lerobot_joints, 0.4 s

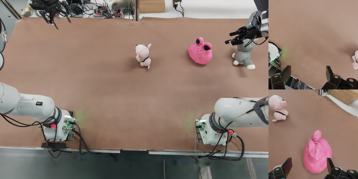R joints -12 -14 -12 -138 45 123 -106, 498 -593 306, 34 53 -78, 84 -54 1, 72. L joints -3 -5 -4 -102 -13 81 -52, 450 409 436, -30 -24 -92, 70 -71 -4, 71. Camera -188 -15 1036, 39 2 -92, 4 -100 -1
{"right_j1.pos": -12.0, "right_j2.pos": -13.9, "right_j3.pos": -12.1, "right_j4.pos": -137.7, "right_j5.pos": 44.9, "right_j6.pos": 122.9, "right_j7.pos": -105.6, "right_grip.pos": 86, "left_j1.pos": -2.7, "left_j2.pos": -5.1, "left_j3.pos": -4.1, "left_j4.pos": -101.6, "left_j5.pos": -12.7, "left_j6.pos": 80.8, "left_j7.pos": -51.6, "left_grip.pos": 84}

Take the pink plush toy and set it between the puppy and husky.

{"done": true}
